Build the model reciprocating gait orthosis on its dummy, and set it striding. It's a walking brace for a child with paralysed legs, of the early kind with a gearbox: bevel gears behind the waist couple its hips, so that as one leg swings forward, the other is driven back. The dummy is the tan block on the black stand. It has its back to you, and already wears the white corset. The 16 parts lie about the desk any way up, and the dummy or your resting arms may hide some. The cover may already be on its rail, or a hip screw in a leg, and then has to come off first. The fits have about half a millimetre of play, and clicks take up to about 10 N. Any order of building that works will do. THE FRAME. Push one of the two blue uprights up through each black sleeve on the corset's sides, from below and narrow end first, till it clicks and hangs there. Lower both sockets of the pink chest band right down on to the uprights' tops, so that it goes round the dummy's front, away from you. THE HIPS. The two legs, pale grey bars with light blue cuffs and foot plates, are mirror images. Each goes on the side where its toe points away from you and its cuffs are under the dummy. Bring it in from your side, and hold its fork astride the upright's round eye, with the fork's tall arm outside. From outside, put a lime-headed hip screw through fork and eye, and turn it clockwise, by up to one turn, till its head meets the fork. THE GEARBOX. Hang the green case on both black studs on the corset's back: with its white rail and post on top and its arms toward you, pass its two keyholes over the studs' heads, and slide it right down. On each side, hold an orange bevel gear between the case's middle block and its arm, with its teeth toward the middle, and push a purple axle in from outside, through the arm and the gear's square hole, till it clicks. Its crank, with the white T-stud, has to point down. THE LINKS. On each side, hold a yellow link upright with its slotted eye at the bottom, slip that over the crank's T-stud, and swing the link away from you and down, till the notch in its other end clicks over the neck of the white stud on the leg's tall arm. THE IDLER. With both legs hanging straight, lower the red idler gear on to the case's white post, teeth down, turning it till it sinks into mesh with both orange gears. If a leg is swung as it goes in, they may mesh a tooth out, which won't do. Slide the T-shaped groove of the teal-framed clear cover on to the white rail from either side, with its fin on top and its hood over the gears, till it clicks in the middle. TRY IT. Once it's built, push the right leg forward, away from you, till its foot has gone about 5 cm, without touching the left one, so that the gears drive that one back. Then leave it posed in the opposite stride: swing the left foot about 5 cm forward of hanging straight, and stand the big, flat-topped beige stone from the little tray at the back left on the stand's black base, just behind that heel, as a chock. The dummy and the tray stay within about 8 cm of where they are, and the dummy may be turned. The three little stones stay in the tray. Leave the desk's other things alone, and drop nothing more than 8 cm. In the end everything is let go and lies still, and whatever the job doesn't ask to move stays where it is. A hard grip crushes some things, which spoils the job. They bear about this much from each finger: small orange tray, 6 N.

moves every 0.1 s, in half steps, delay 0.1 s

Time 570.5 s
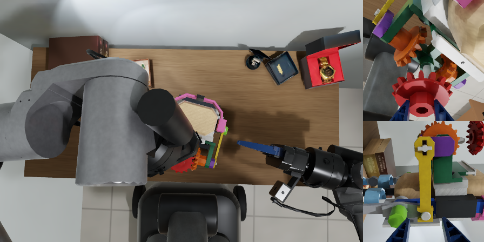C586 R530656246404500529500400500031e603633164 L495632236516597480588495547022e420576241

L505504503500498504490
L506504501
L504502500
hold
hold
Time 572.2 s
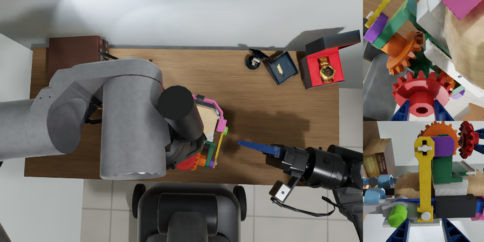C586 R530656246404500529500400500031e603633164 L496636237513597480587498549022e422574241

L500508500
L500506500
hold
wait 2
L500504500
L502506501
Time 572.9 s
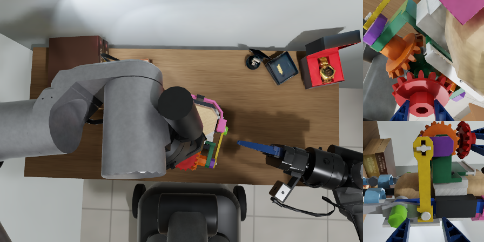C586 R530656246404500529500400500031e603633164 L496637237514597480587498549022e422575241

L502508501
L500508500
L500508500
L502508501
L502508501
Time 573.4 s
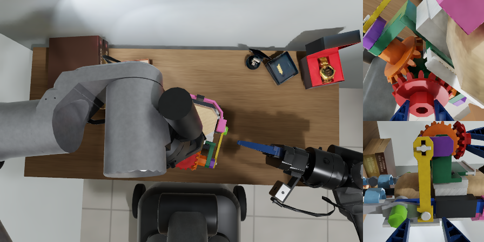C586 R530656246404500529500400500031e603633164 L496639237514597479587498549022e422576241

L502508501
L502504501
L501502498
hold
hold
